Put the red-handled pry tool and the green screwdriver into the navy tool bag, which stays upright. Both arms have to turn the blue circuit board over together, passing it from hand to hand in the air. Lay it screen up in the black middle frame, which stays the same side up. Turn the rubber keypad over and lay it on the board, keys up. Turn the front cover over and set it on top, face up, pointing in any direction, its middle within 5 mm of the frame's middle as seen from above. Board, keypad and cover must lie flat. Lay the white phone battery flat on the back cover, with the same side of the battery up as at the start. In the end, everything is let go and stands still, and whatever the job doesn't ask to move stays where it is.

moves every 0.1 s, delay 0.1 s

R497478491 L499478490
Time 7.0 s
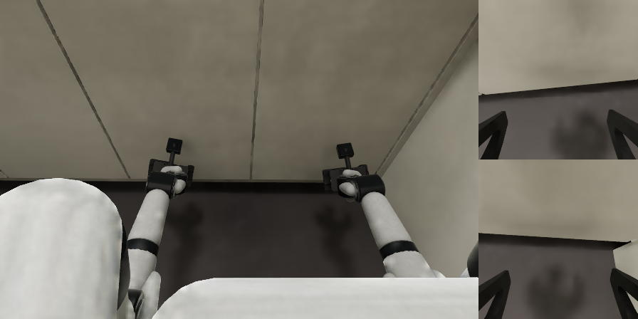C546 R588656382513567573598479501089e576602264 L444652384486563576597523499089e454602264

R494456481 L498459477
R493441479502499499500 L497448473
R496448475 L493454470
R497451474500499499500 L495457469
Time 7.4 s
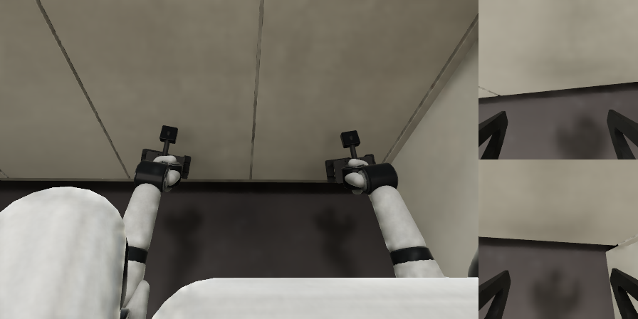C546 R584634375513565574598479501089e579603259 L444631376486563577597523499089e451603258

R494450475e501504486 L496454470e496502486
R495447477501500499500e499502492 L496452473e496500492
R492446478 L498452474
R493446483501499500500 L499450480498500499500
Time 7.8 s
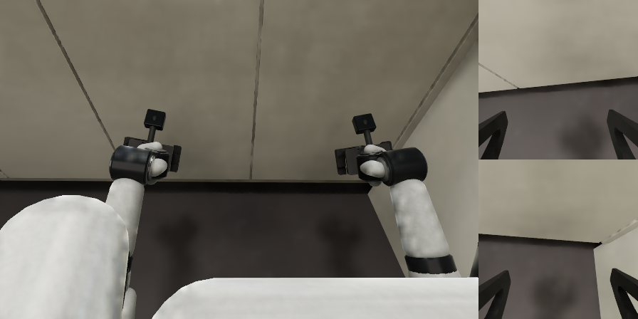C546 R582614366513565575597478502089e581603256 L442611365485563576597523500089e447602255

R496443487 L499448485
R498438494 L500442493
R503437501503497499500 L496440497
R501461502501499499500 L498464500
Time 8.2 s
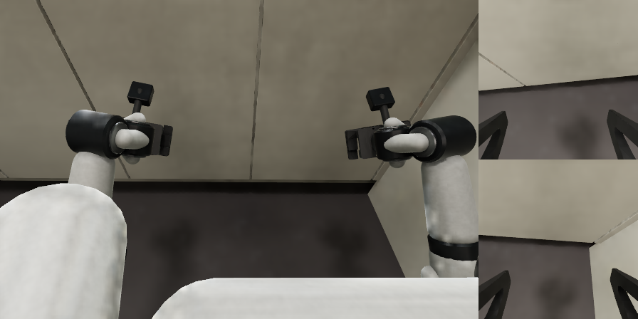C546 R581591363511564576598479503089e585598261 L443589361487563576598522499089e441596259

R500483497 L497487499
R497472498499499500500 L498476498
R500472498500500500500 L498478498
R501455503502499500500 L499459500
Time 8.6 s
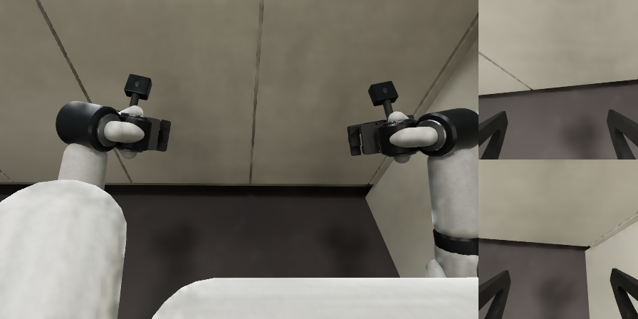C546 R582593363513564575597478502089e586599263 L443589362486563576597523498089e439596263

R499467498500501500500 L500472499
R501458501501498501500 L499461499
R500468499500500500500 L500471499
R500480497 L500484499
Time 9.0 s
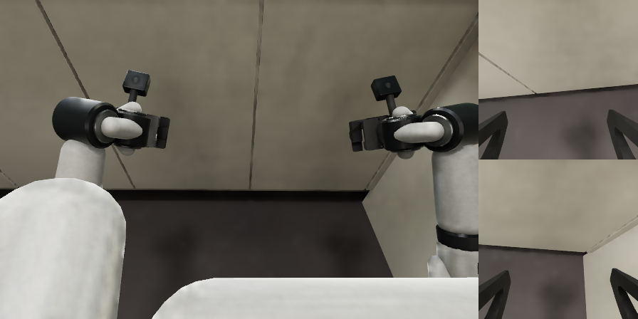C546 R581591365512564576598478503089e585598266 L441588364486563576597523499089e438596264

R498468499 L499471499
R499472497 L500476498
R501455503501499500500 L499459500
R499467500500500500500 L500472499
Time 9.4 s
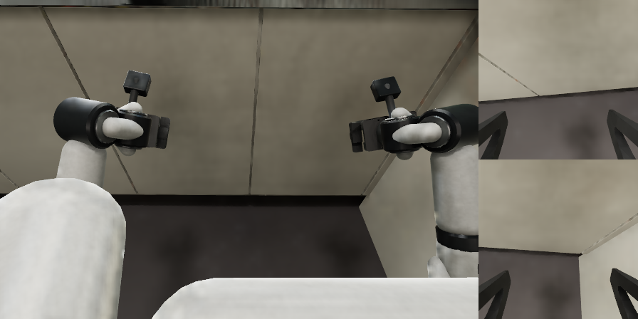C546 R579591360513564575598478502089e583598261 L441588360487563576597523498089e436595261

R499480497 L499485499
R499468499 L499471499
R499472497 L500476498
R501456503501499500500 L499459500
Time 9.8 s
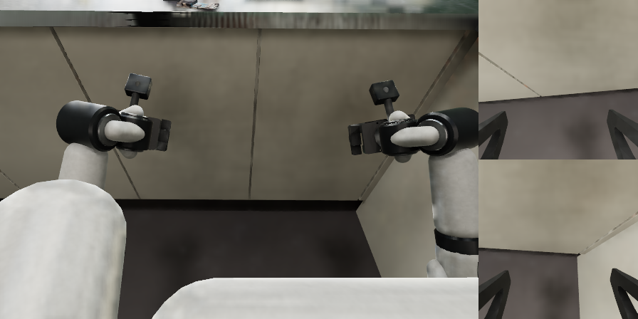C546 R580590362514564575597478502089e584596262 L441587362487563576597523498089e437594263

R499467499500501500500 L499471499
R501458502501499500500 L499461498
R499468499500500500500 L499471499
R499480496 L499485499
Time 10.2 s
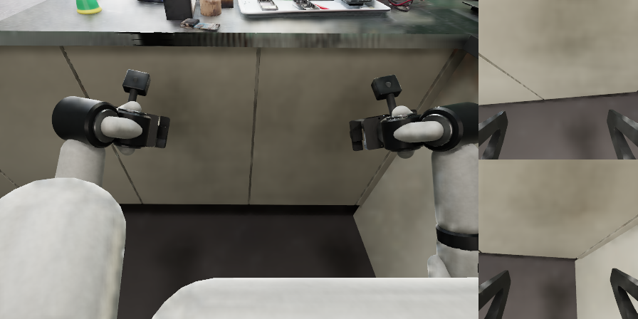C546 R580587365512564576598478503089e585595266 L441585363486563576597523499089e438593264

R500468499500500500500 L499472499
R498472497499501500500 L500476498
R501456502501498500500 L499460499
R498468499500499500500 L500471499
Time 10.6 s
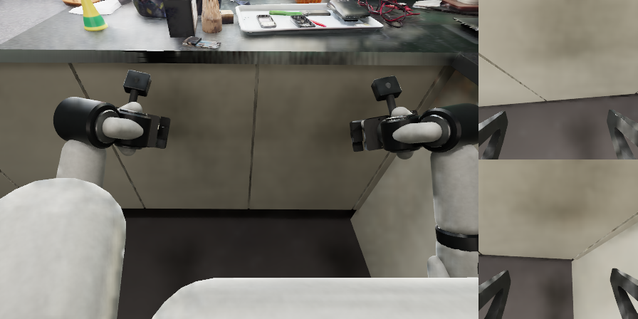C546 R580586362512564576598479503089e585592263 L442583361487563576597523498089e438590262

R500480497500502499500 L499485499
R499468499500500500500 L500472499
R498472497500500501500 L499476498
R502455503502499500500 L499460500
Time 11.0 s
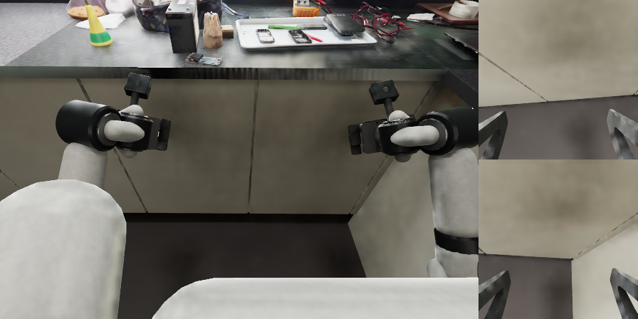C547 R582591362513564576597478502089e587597263 L444588361486563576597523499089e440595261

R499468500500500500500 L499471499
R499481497 L499485499
R499468499 L500471499
R498472497 L499477498
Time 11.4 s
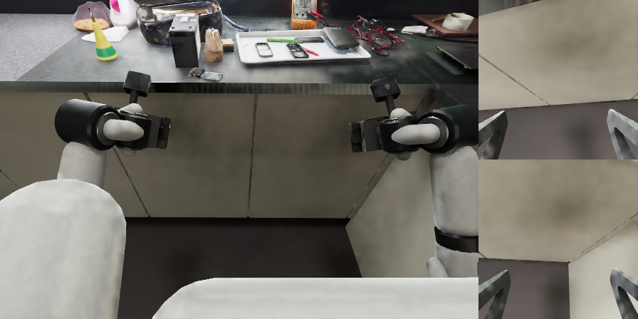C546 R584589360512565575597478503089e590593262 L446585358485564575597523499089e443591259

R500455503501498500500 L499460500
R499466499501501500500 L499472499
R502458501501499500500 L498461499
R499469499499500500500 L500471499
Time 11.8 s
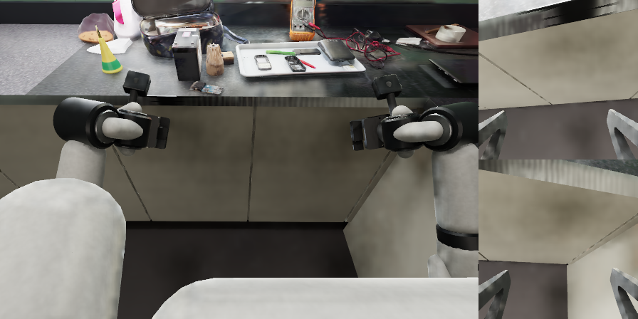C546 R582589363512564576598479503089e588596264 L444587361486563576597523498089e440595262

R500481496 L499484499
R499469499500500500500 L499471499
R498472497500501500500 L500476498
R500456503502498501500 L500459500
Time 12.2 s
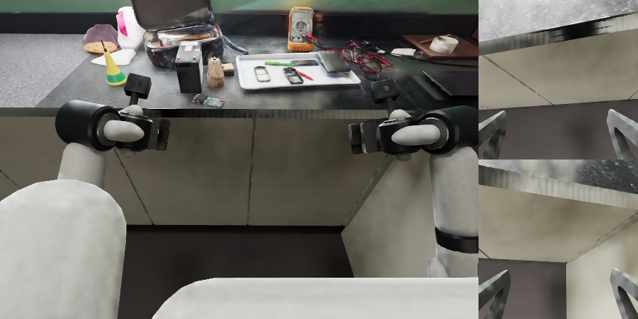C546 R580589364514564576597477502089e584595264 L441586363486563576597523498089e437593263

R499468499500499501500 L500472499
R500480497500502499500 L499485499
R499468500500500500500 L499471499
R497472497499500501500 L500476498
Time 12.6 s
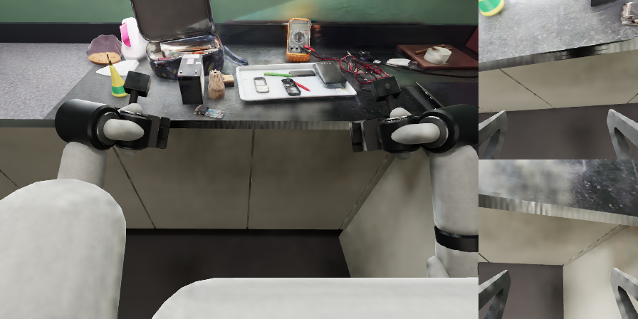C546 R581593362513565575598478502089e585597263 L443589362487564576597523498089e438595263

R501458501501498500500 L500464499499501500500
R498471497499499500500 L500476498
R501464498499497499500 L500468497498502500500
R499472496499500499500 L499476498
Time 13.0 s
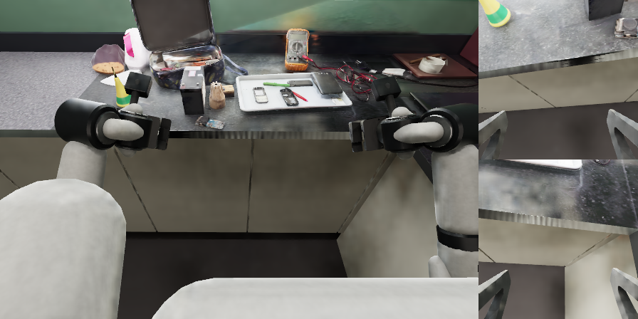C546 R580592359511565575598479504089e586598260 L443590359488564576597523496089e437596260

R498473494497497498500 L502477495496504501500
R494471491494493498500 L505477493493508502500
R493476488491488497500 L508481489490513502500
R494482487490486495500 L509486488490515503500
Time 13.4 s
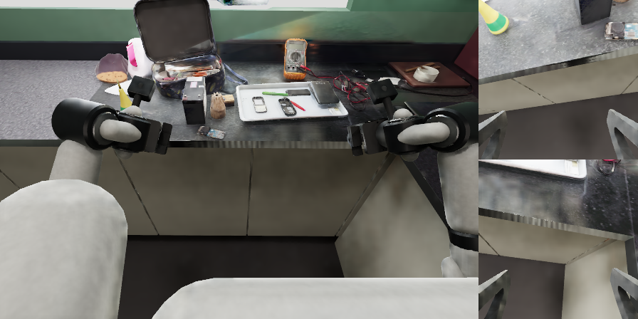C546 R578592362505569572596477515089e594592265 L445591361494569572596524485089e432590263

R493487487489484495500 L508491486489516504500
R496492487489484495500 L509494486489517504500
R497495487489484495500 L508496486488517505500
R495495487489483496500 L508495486489517505500
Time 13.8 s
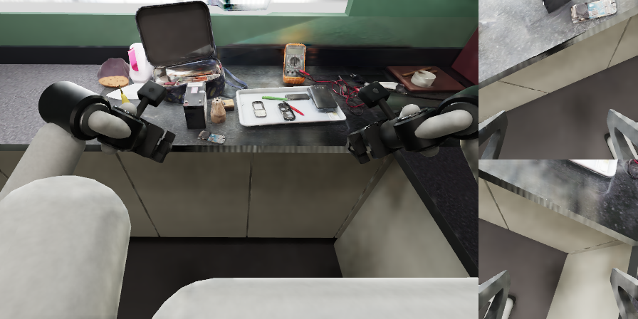C546 R576594354493580560588477541089e609578262 L450593354506580560588524459089e420577260

R495494488489483496500 L510495487490517504500
R494495487489483495500 L510497486489517504500e472429500
R495495487490484495500 L510497486489517504500e477421501
R496493488490484495500e516420500 L504494487489516505500
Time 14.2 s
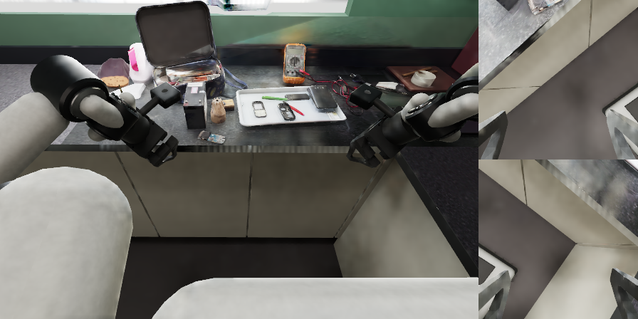C546 R572593348484588544574481564089e619556263 L458592348517588545573519435089e411555261

R496493488490483495500e508425500 L503494488489515505500
R502488491491484494500 L505493489490516505500
R499487493492484495500 L506491491491516504500e504463504
R493490490491484497500 L507490492491516503500e505471504
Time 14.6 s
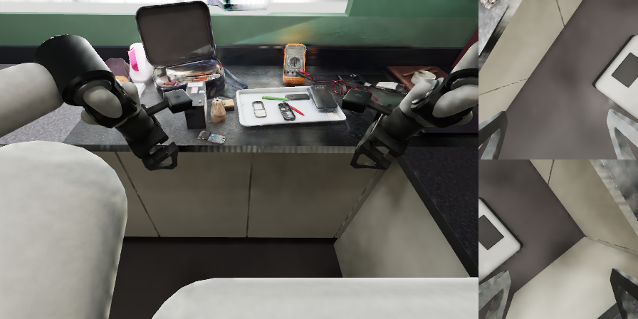C546 R569592343481595526555489583089e621535264 L461592342520595525555511417089e409536262

R494492490491485497500e495475502 L506489493492514503500
R495491493493487498500e495477502 L506490495494512503500
R496489498496490498500 L508495494494511502500
R497491501499494499500 L505498497496506500500e504489502
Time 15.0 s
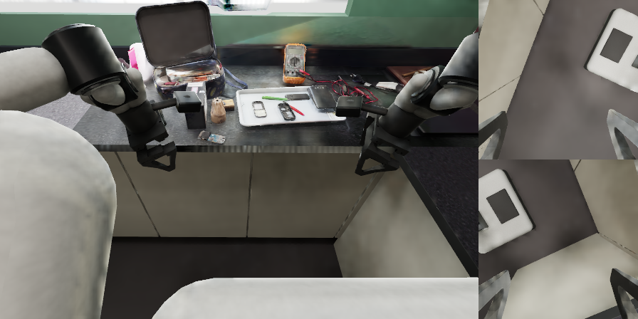C546 R567590339482598511539497592089e620529264 L463590338518598511538503408089e411529263

R496497497497494500500 L503497498497505500500e504487501
R496499494495493499500 L502495498497506501500
R496497494495493499500e495486502 L504495497496507502500
R495494496496492499500e495484502 L505498495495507501500
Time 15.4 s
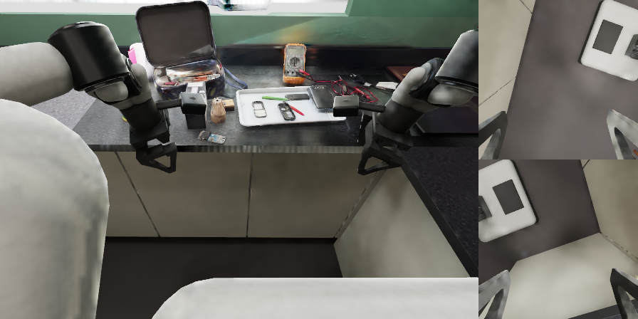C546 R566591336482598503530502595089e619526265 L465589337517598505530500405089e412526264

R498492499498494499500 L504499496496506500500e504490503
R498493502500497500500 L501499499498503500500e503490501
L499497502
L500497503
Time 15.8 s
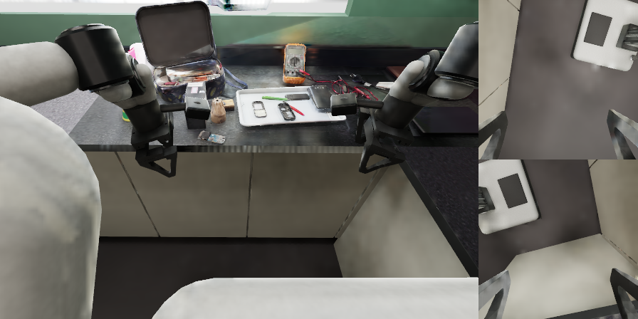C546 R565588337483599502526503597089e618523265 L466589335517599500525496403089e413524265

hold
hold
hold
hold
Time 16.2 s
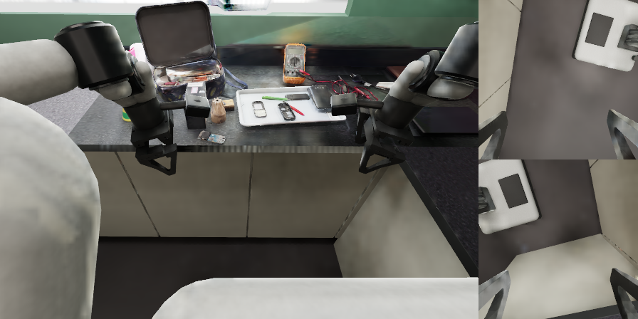C546 R565588337483598501526503597089e618523266 L466589336517599500525496403089e413524265

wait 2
B505499501
B510499501
B515498500
B518497500
B519497500
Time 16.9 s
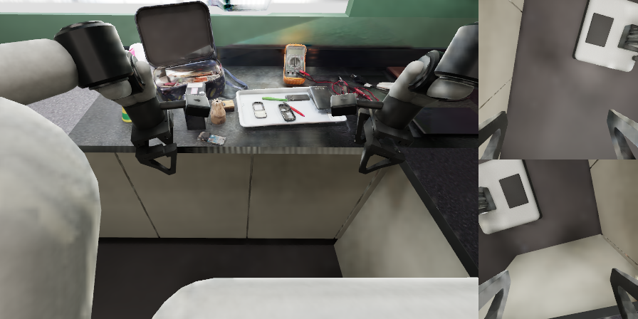C546 R565588338483598501526503597089e618523267 L466589337517599501525496403089e413524266

B520497500
B520497500
B520497500
B520497500
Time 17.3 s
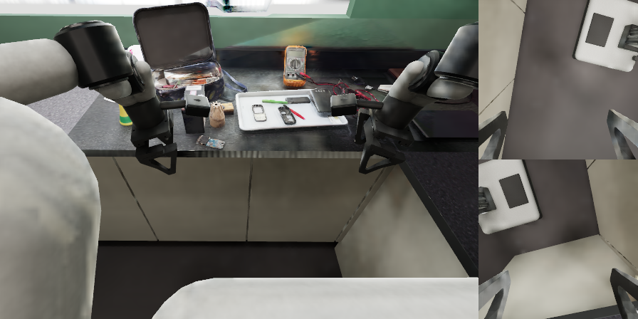C546 R563588341483598501526503596089e616523270 L463588341517598501525496403089e411523270

B519497500
B519496500
B519496500
B519496500
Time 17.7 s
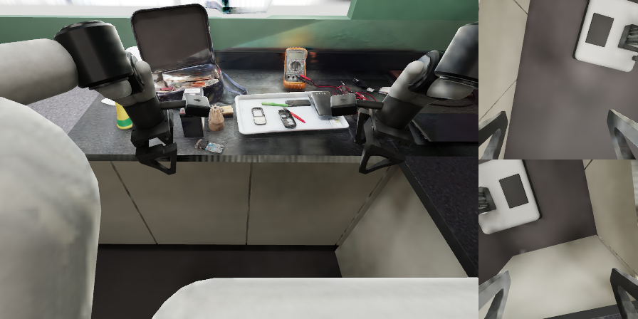C546 R565588340483598501525503597089e618523270 L465588339517598501526496403089e413523268

B519497500
B520497500
B520497500
B520497500
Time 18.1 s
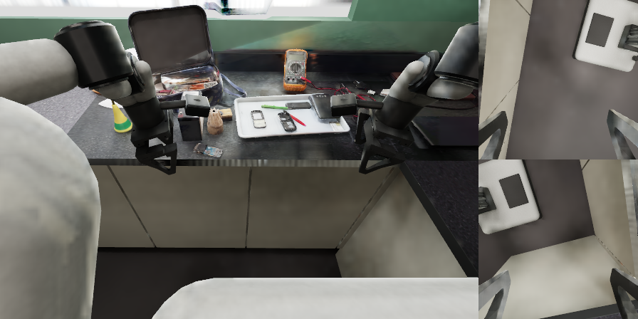C546 R566589338483598501525503597089e619524268 L467589338517598501525496403089e414524266

B520497500
B519497500
B519496500
B519496500
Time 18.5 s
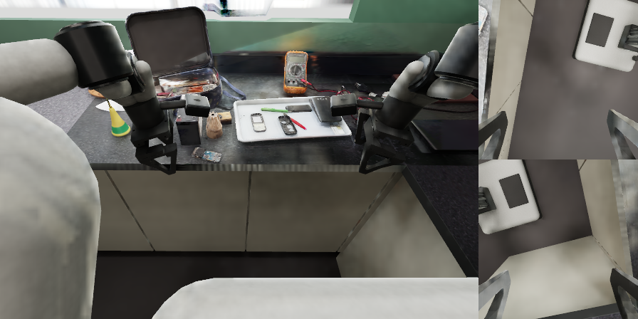C546 R565588339483598501526503597089e617523268 L465588339517598501525496403089e412524268

B519496500
B519497500
B520497500
B520497500
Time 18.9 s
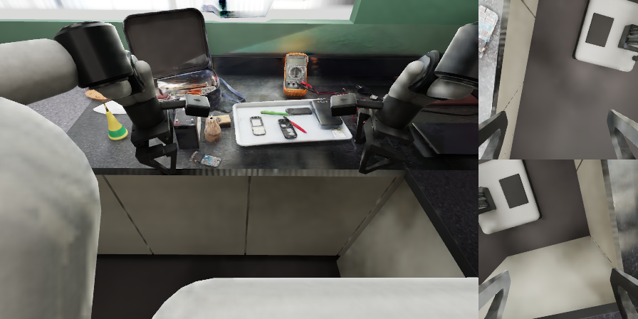C546 R566587340483598501525503597089e619523269 L466588339517598501526496404089e414523267

B520497500
B519497500
B519497500
B519497500
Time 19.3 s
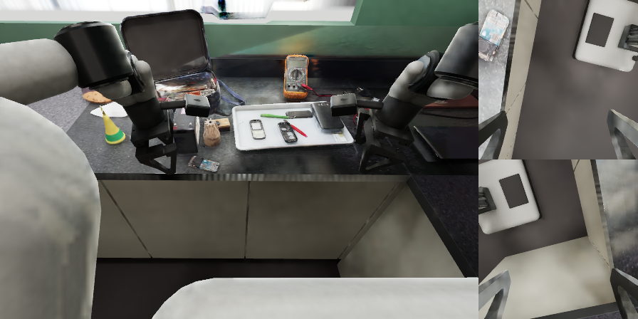C546 R565590339483598501525503597089e618525268 L465590338517598501525496403089e413525267

B519496500
B520496500
B520496500
B520497500
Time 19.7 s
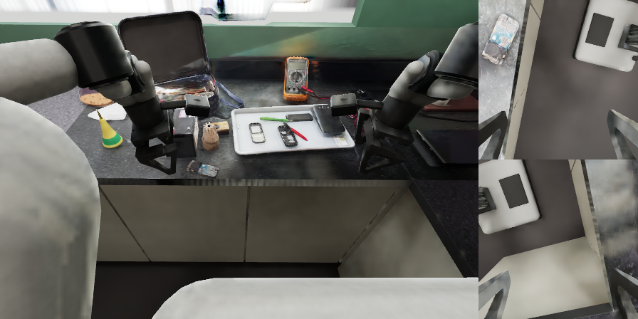C546 R564589343483598501525503597089e618524272 L465589341517598501526496403089e413525270

B519497500
B519497500
B519497500
B519497500
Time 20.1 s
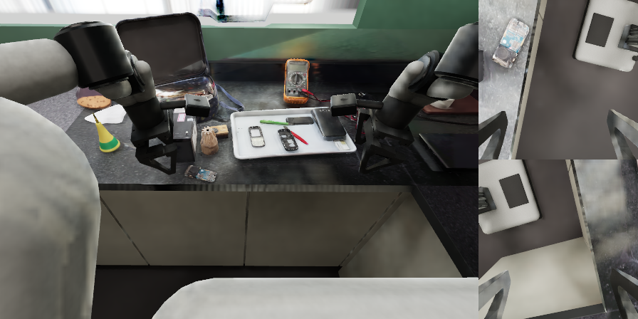C546 R566589339483598501525504597089e620524269 L467589338517598501526496403089e415524267

B520497500
B520497500
B520496500
B519496500
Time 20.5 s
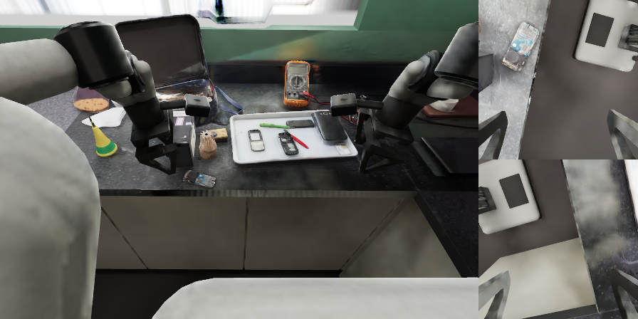C546 R563590338483598501527504596089e615525267 L463590339517598500524496403089e410525269

B519496500
B519497500
B519497500
B520497500
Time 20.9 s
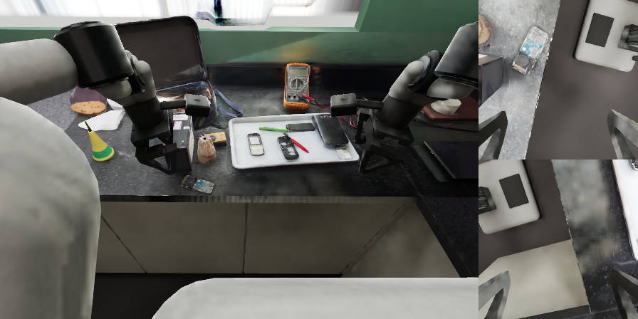C546 R563589339483598501526504596089e616524267 L464589339517598500525496403089e411524268

B520497500
B520497500
B519497500
B519496500
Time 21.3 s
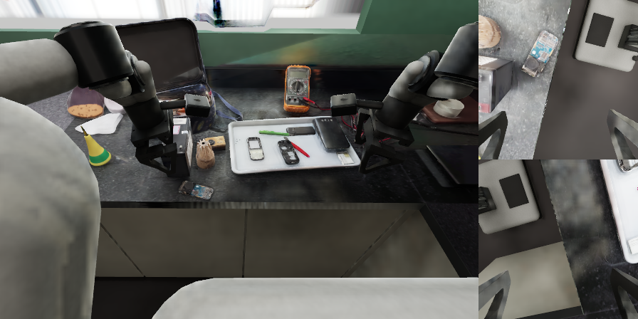C546 R565584339483598501526504597089e618519268 L466584339517598501525496403089e413519268

B519496500
B519496500
B520497500
B520497500
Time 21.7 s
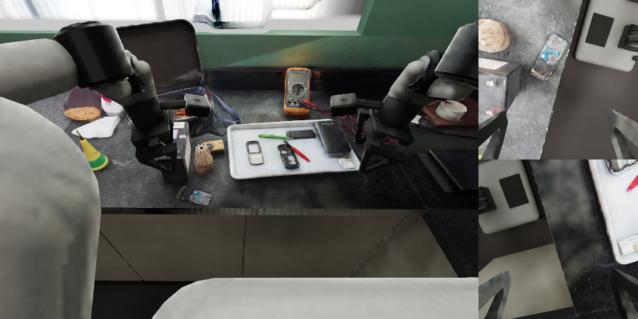C546 R565590338483598501526504597089e618526267 L466591338517598501525496403089e413526267

B520497500
B519497500
B519497500
B519497500
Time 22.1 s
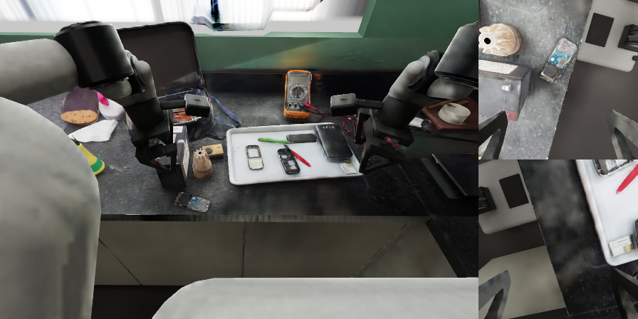C547 R566591336483598501525504597089e619526266 L467591335517598501526496403089e415526264

B519497500
B520496500
B520496500
B520496500
